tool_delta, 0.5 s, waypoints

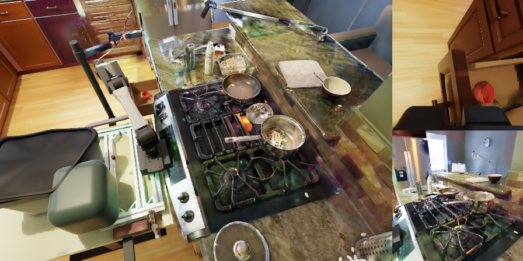R -451 936 982, 22 81 55, 94 -33 11, 0. Camera 865, 0 81 58, 100 0 0

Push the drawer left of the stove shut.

R478602537462493478500
